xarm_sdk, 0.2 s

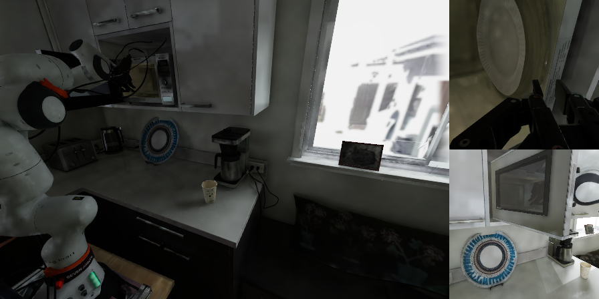R 619 256 618, 83 17 -53, -52 -8 -85, 22. Camera -188 -683 644, 86 36 -36, 38 -92 -2
arm.set_servo_cartesian([618.7, 255.6, 618.3, -121.9, 1.0, -79.3])
arm.set_gripper_position(209)

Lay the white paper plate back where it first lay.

arm.set_servo_cartesian([651.6, 252.7, 618.2, -122.7, 0.1, -81.7])
